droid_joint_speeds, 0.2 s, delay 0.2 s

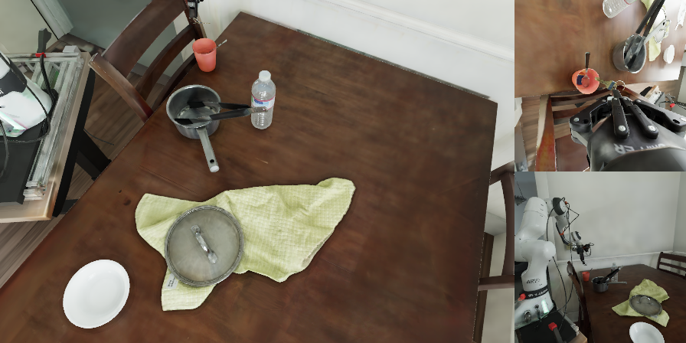R joints 37 24 -4 -106 -20 104 -110, 481 214 196, -13 -53 -84, -42 -74 53, 2. Camera 590 -560 705, 6 45 -89, 100 -7 3

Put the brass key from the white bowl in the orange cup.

[-0.01, 0.02, 0.01, 0.00, 0.00, 0.02, 0.01, 1.00]
